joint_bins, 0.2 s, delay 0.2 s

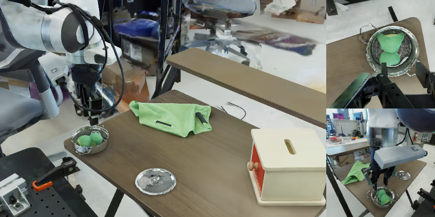R joints 25 27 5 -128 -8 155 44, 463 276 83, -1 0 -100, 12 99 0, 49. Camera 97 -582 649, 49 71 -51, 82 -57 0

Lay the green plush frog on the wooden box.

128 128 128 129 128 128 128 138
